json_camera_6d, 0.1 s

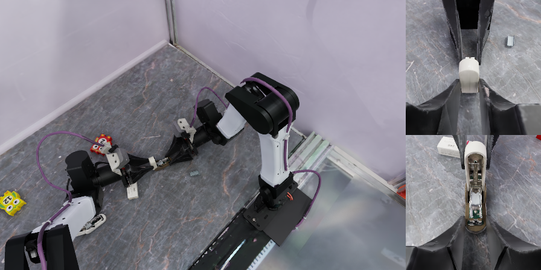R -108 77 854, -87 49 -9, -48 -77 42, 27. L -170 90 808, 88 -35 33, 47 78 -41, 22. Camera 805, 1 -50 -87
{"right": {"position": [-0.108, 0.077, 0.854], "rotation": [-0.138, -0.402, -0.905, -0.479, -0.773, 0.416], "gripper": 0.027}, "left": {"position": [-0.170, 0.090, 0.808], "rotation": [0.116, -0.518, -0.848, 0.466, 0.782, -0.414], "gripper": 0.022}}

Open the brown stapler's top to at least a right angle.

{"right": {"position": [-0.108, 0.079, 0.854], "rotation": [-0.149, -0.412, -0.899, -0.477, -0.766, 0.430], "gripper": 0.012}, "left": {"position": [-0.182, 0.103, 0.812], "rotation": [0.101, -0.534, -0.840, 0.472, 0.769, -0.432], "gripper": 0.018}}
